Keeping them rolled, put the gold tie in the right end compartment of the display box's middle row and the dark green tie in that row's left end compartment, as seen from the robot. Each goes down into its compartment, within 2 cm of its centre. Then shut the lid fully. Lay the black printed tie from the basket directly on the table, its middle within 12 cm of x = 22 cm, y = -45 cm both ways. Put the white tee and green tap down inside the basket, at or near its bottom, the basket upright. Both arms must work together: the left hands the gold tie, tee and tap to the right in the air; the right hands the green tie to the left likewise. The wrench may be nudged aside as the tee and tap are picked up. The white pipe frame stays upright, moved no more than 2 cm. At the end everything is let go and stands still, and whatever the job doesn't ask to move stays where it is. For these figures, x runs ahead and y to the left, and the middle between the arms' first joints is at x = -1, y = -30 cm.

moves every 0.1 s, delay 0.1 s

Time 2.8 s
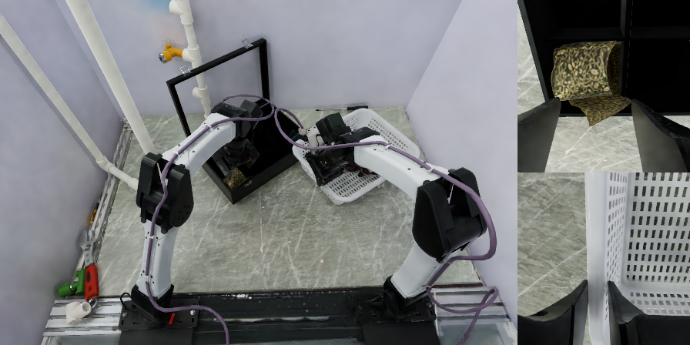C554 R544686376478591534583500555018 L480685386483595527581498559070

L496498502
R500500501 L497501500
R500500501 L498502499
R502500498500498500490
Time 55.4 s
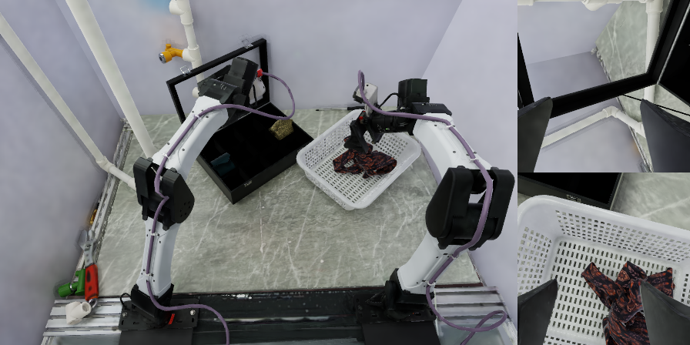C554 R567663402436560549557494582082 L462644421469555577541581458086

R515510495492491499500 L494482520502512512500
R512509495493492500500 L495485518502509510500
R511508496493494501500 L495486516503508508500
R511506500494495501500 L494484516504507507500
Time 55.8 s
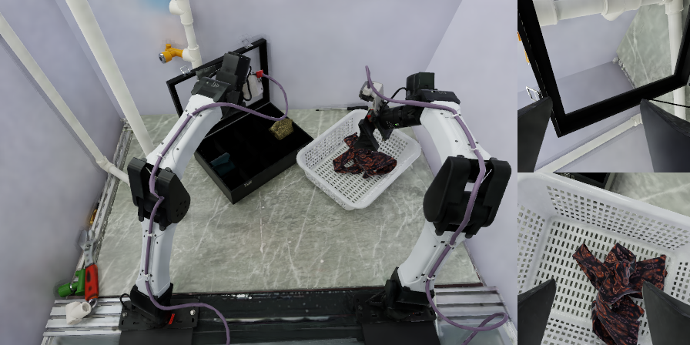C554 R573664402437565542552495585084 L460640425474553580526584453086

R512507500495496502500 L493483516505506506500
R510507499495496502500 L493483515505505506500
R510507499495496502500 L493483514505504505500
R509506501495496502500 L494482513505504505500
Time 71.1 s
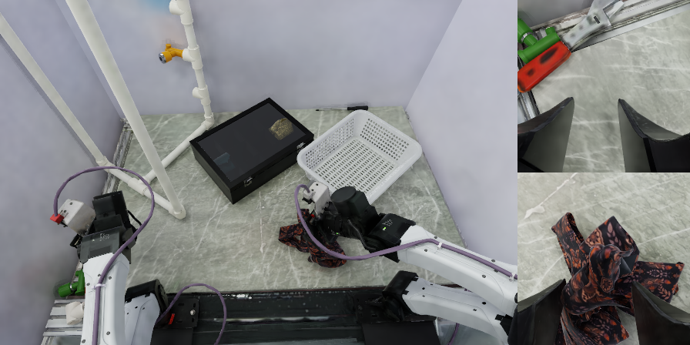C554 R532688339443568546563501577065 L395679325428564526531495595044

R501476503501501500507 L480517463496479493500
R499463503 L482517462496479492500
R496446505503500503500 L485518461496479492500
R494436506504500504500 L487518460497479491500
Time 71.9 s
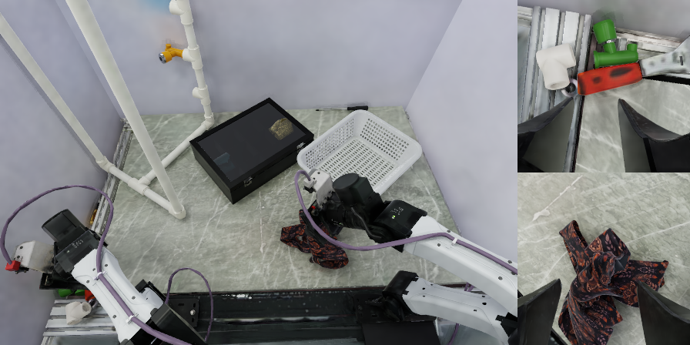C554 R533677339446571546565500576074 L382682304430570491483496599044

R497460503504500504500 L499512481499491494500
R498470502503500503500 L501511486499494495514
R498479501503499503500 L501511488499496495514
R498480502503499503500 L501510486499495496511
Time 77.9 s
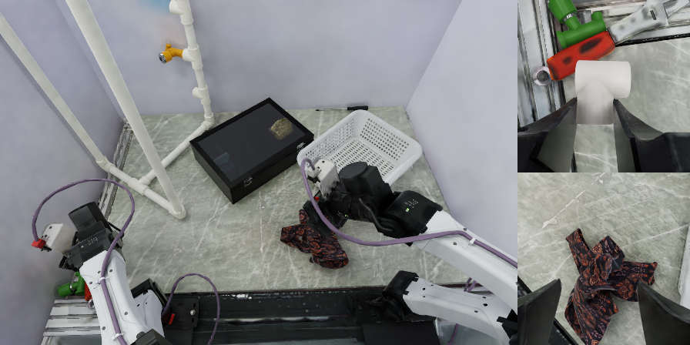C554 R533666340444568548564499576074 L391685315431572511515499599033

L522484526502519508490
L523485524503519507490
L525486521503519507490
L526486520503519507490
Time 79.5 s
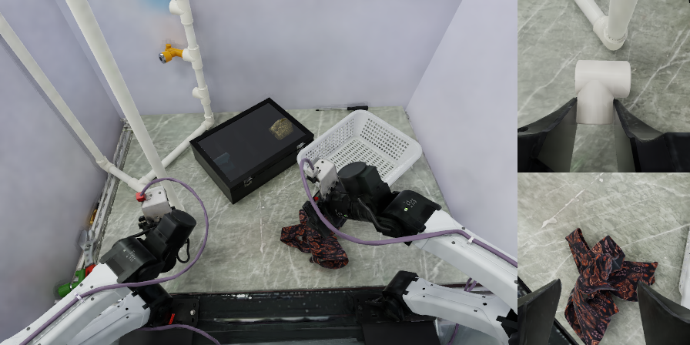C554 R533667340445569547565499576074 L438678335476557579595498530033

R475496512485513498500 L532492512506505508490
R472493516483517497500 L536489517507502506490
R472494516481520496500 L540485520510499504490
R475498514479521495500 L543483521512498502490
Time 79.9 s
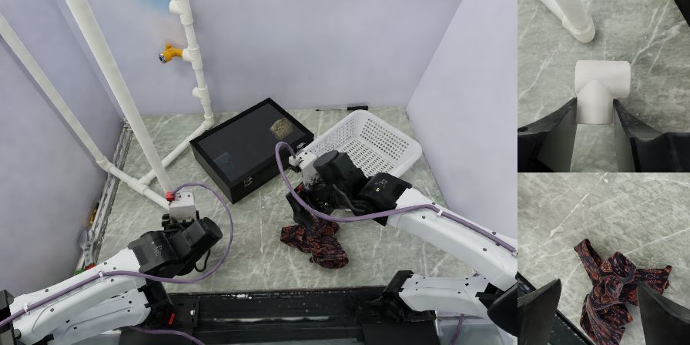C554 R524668344452577541571507570074 L449681336480557580598510517033

R477500511478521495500 L544483518513498501490
R478500509477521494500 L545484516513499500490
R478500508477521494500 L545483512513498500490
R477501507477521493500 L545484509512499501490
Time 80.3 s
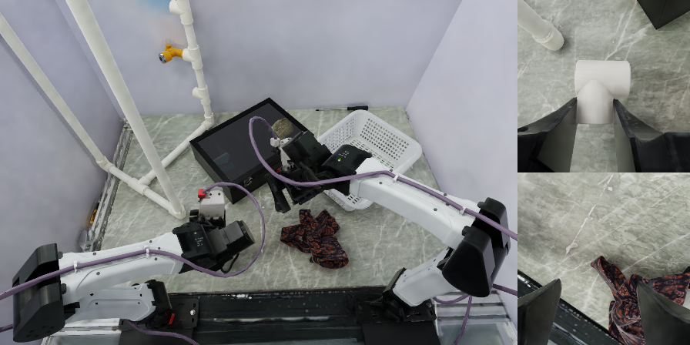C554 R515668350462586533583516554074 L463682339480553582598516514033

R477503503476520493500 L544485505512499502490
R477504499476520493500 L540486502512499503490
R477506493478517493500 L534486499511499504490
R480507487480514494500 L528486498511499504490
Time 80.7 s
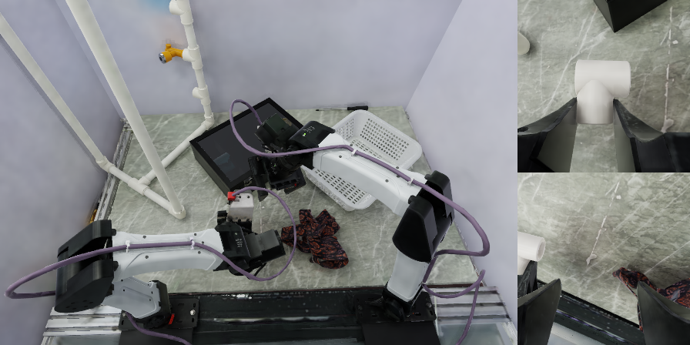C554 R505669356471593523592520535074 L479682339482549585598516511033

R484506483483512495500 L521485498510499504490
R492503484487509496500 L510485500509498503490
R493501486490507496500 L507485500509498503490
R493501488492506497500 L505485501508499504490
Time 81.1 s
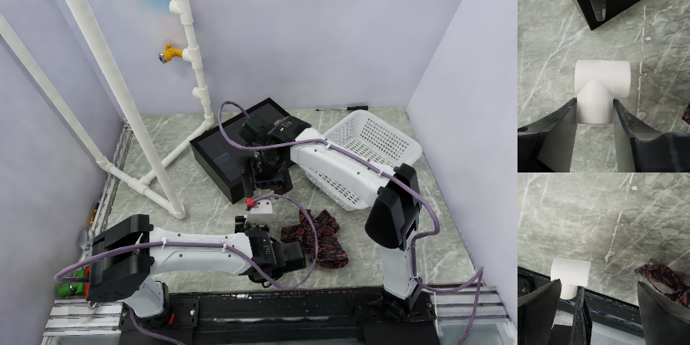C554 R498672354476596514595521523074 L488682337482546587598516512033

R491502489492505497500 L507485500508500504490
R492503489492505497500 L507486501508500504490
R494503490493504497500 L505486501508500504490
R495502490493504497500 L505486502507500505490
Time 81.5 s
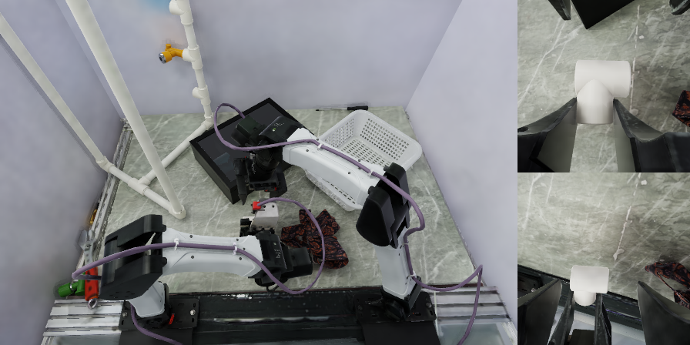C554 R495673353477597511596521519074 L491682335482544588598517512033

R495501490494504497500 L505486502507500505490
R494500490494504497500 L505485502507501504490
R497500491495503497500 L502485502507501504490
R500500492495502497500 L499485503507501504490
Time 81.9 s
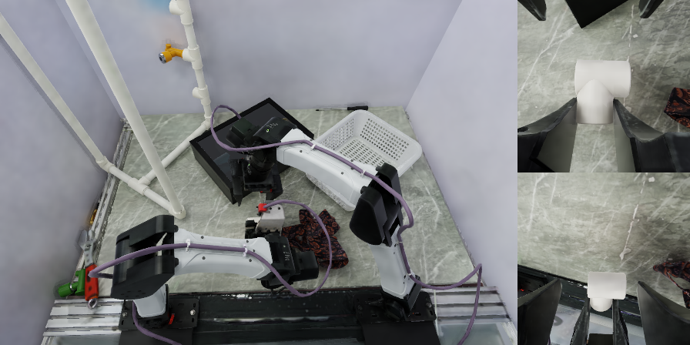C554 R492674352478597509597521516074 L494682335481543588598517512033

R503499492496502497500 L498485504507500504490
R504498493496501498500 L497486505506500504490
R504498493496501498500 L497486505506501504490
R504498494496501498500 L497486505506501504490
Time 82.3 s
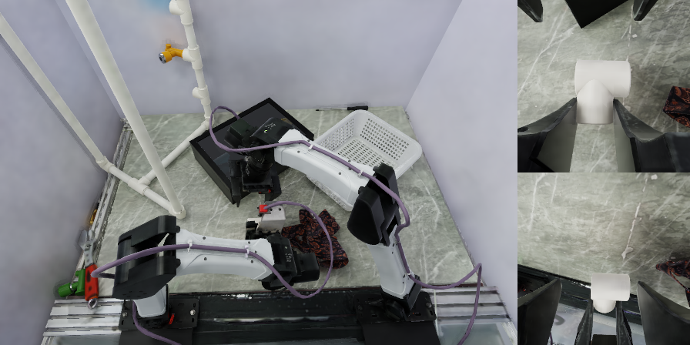C554 R492675352478597508597520515074 L494682334481542589598518512033

R503498495497501498500 L498487504506501504490
R502499497 L498490503504501503490
R501501498 L498494502503500502490
R501502498 L498499501
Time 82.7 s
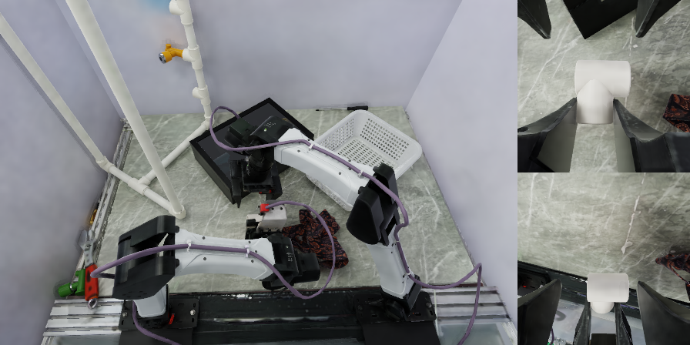C554 R493674351480598506597519514074 L494679335481538591597519513033

hold
hold
hold
hold
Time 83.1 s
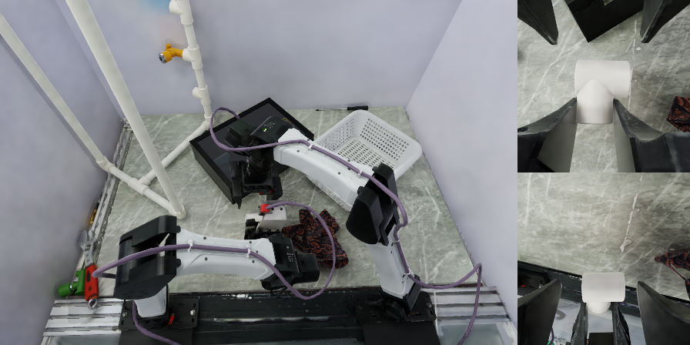C554 R493674350480598505597519514074 L493678336480536591597521513033

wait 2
R501507492
R502514483
R503518477500500500495
R502509478502500503495
R497496488505501506500
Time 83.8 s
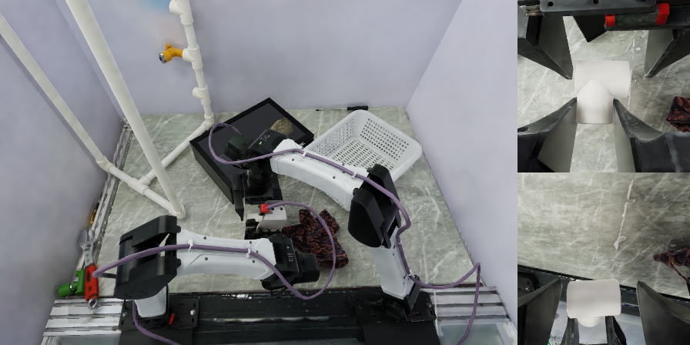C554 R495682344486599500598514514072 L493678336480536591597521513033

R496490495506502507500
R496488501505502506500
R498490502504501504500
R500492502503501503500
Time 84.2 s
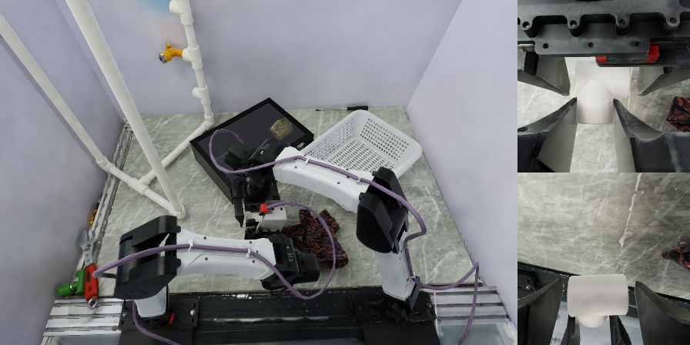C554 R493683341482598502597517514070 L493678336480536591597521513033

R502492501503501503500
R502492501503501503463
R503492501503501502463
R501490502503501502473
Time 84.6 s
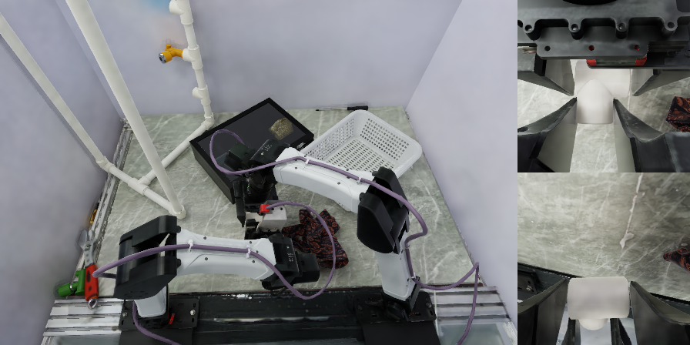C554 R494683341482598503597518514054 L494678336480536591597520513033

R500490502502500502487
R499491502502500502487 L500502499
R499492501501500502487 L499503498
R499493501 L499504498498500500514
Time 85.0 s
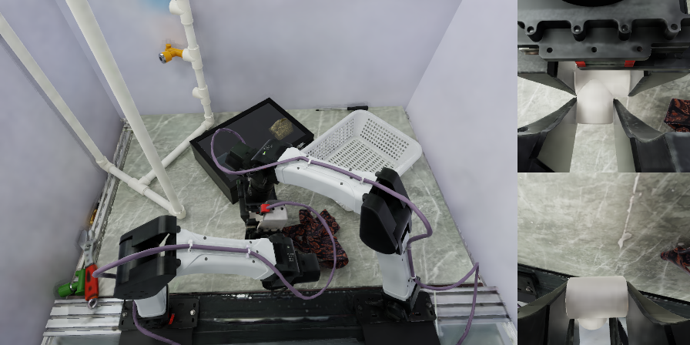C554 R494682341482598505598517514047 L494677336481535592597520513033

R499495500 L499504498
R499496500 L498505497497500500500
L498502499499500501489
R499506500 L497500500500500502488
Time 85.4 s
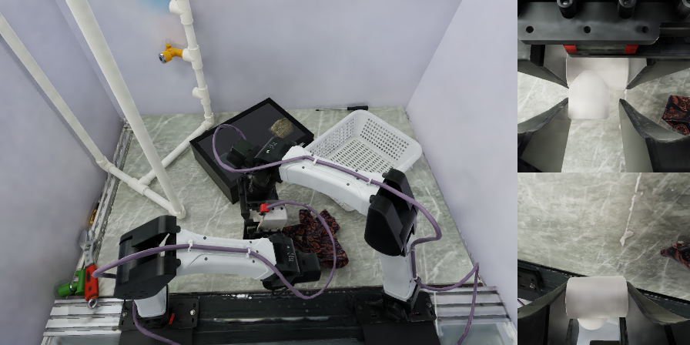C554 R494679342479598507597520514047 L494679335481538591597519513044

R499509501 L497499501501500502491
R497508501 L499499501
R497508501
R497508501
R497507503 L500498501501500500522
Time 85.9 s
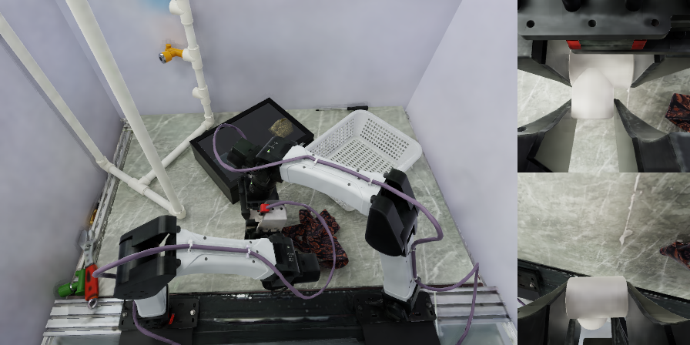C554 R494679341480598506597519514047 L494679335480538590597520513035

R498504505 L500498500501500500522
R498498513 L500497499501501500517
R499494519 L501496497
R505492528 L497496497
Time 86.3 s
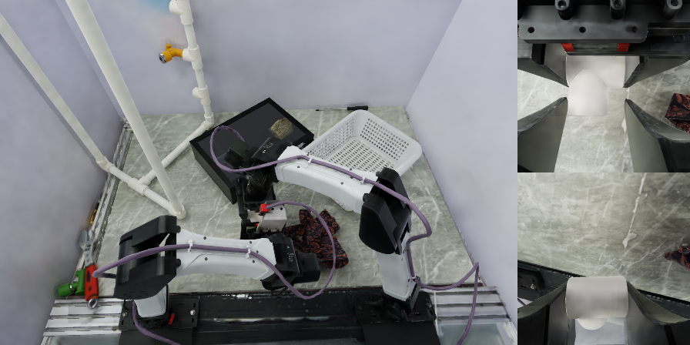C554 R492681343479598505597520514047 L494679335480538590597520513056

R515494532502500497490 L494495498501500500500
R526494531503500495490 L484495503499499499500
R535494527503499494490 L474494508498498498500
R543494523504498493490 L463492513497497496500
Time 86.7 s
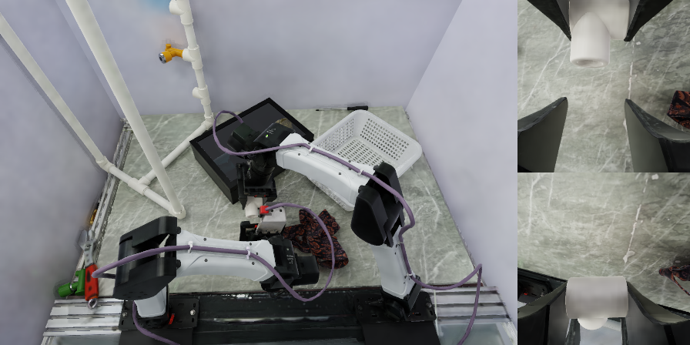C554 R493678353477597508597522512047 L492680334480538590597521512056

R548493522505498492490 L460490517496496494500
R551491521506498492490 L459492516495497493500
R554488519507498492490 L460495514495498494500
R556485517508498492490 L461498510494499494500
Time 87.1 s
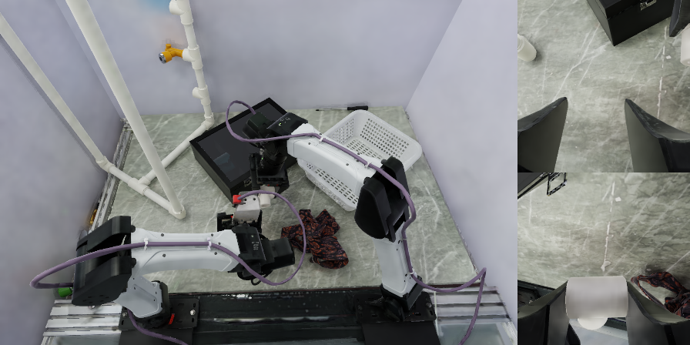C554 R503679361480598510598518511047 L478677339477541588597516518056

R556483518509498492490 L462498509494499494500
R556484518509498492490 L463499506494500494500
R555486518508497492490 L462499503495500494500
R555489518508497492490 L462499500495500493500
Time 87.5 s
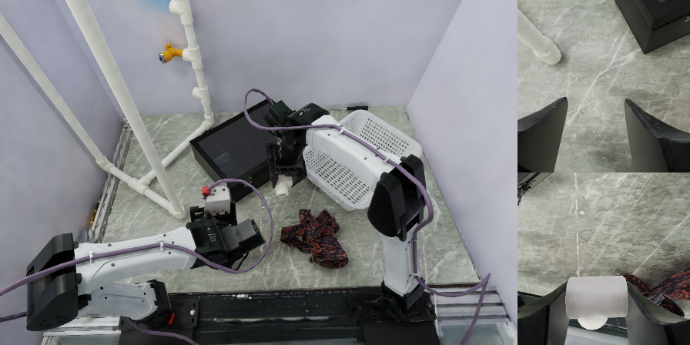C554 R515676368484597516598515511047 L463676342475545586597511522056

R554490519508498492490 L462499497495500493500
R553490519508498492490 L463499495495500493500
R552489520508498493490 L464501492495500493500
R551489521509497493490 L464503491496498495500
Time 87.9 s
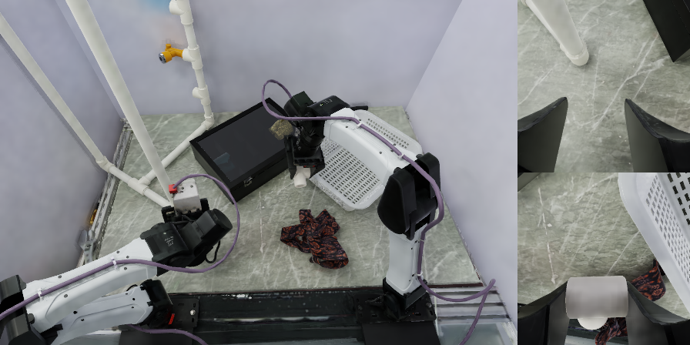C554 R528675375488597520599510511047 L449675342474549583596504527056

R552489520508497493490 L464505491496495496500
R551489520508497493490 L464509493495490498500
R551489520508498493490 L462511495494486500500
R550490520509498493490 L462514497494483501500
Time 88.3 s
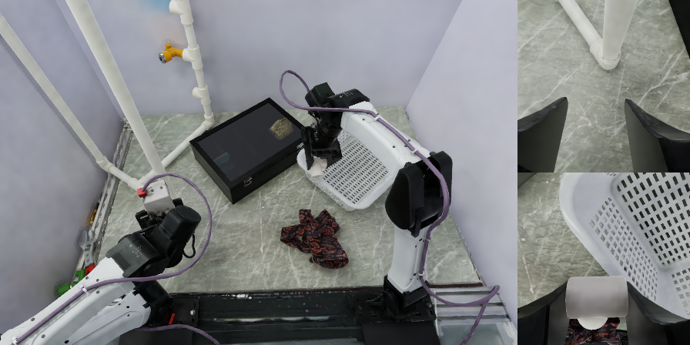C554 R541674382490597524599507511047 L436675340468550580592497539056

R548490520509498493490 L461514498495481501500
R545496519508497494490 L461513500496479500500
R543502517507497494490 L462511502497478500500
R540513515506497495490 L462510503499478499500
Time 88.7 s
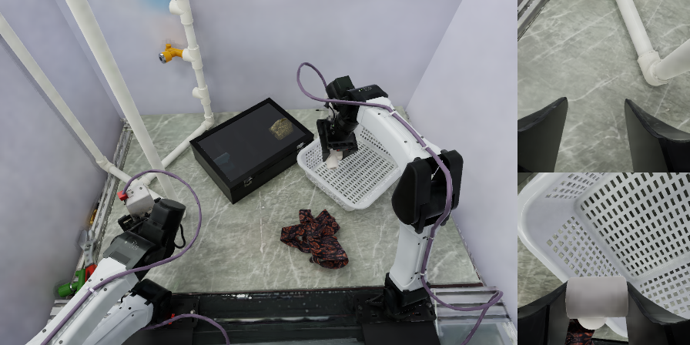C554 R553674389493596529599504511047 L421679338447553566579503561056

R537522513504497495490 L463509503500479499500
R531528512503497496490 L462508500501479498500
R527530513503497497490 L462506500502479499500
R522536511503497497490 L462507497502479499500
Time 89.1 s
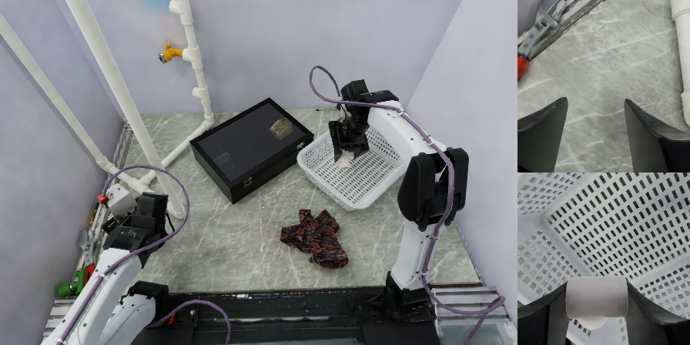C554 R563680393495595531599501511047 L407682336431554547559506580056

R518544509502497497490 L462507495502480499500
R514548506501498498490 L462506491502480499500
R511546505 L462506489502480499500
R509539505 L463505487503480499500
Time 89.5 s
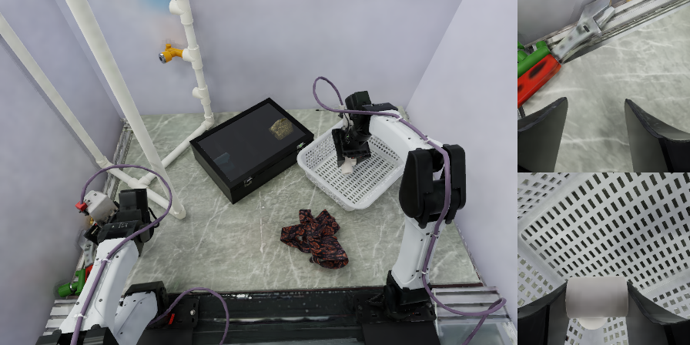C554 R568692395496595531599501512047 L394686332421555526536509593056

R508532505502498498490 L464506485502480500500
R506522504502498498490 L465507482502481500500
R506516502 L466506480502481500500
R506511499 L467506477502481500509
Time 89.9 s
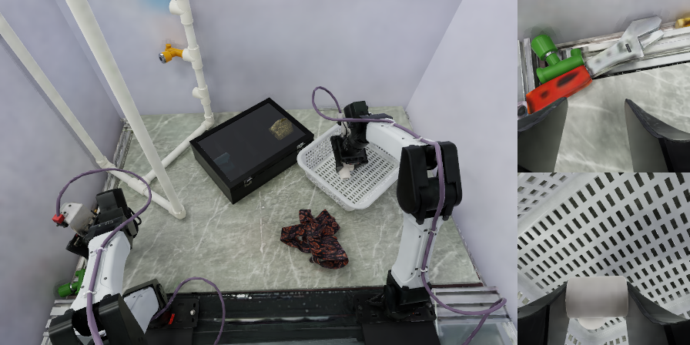C554 R568700397495594533599501512047 L383688324417556504512511599056

R506509496 L468505476503481500509
R507509495 L470505475503481501530
R507509493498499498490 L472504477503483501524
R507508493498499498490 L478502486503488501517
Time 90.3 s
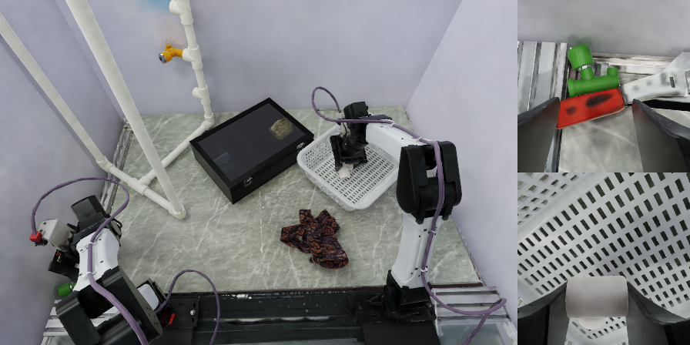C554 R568700398495594534599501513047 L373691313419556483488512599079

R507508493498500498490 L485499496503494502500
R506507494 L491495505504499502500
R504503497499500498514 L493493508504501503500
R502500499 L494493507504501503500
